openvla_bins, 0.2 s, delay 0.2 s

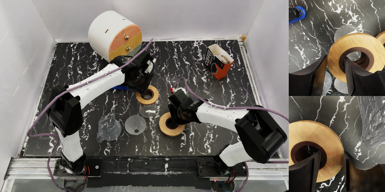R 167 114 1006, -8 9 99, 96 -25 10, 41. L -16 -24 960, 23 14 96, 89 36 -27, 31. Camera 952, -4 -52 -85

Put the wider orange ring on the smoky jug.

128 128 128 128 128 128 0 128 128 128 127 127 128 150
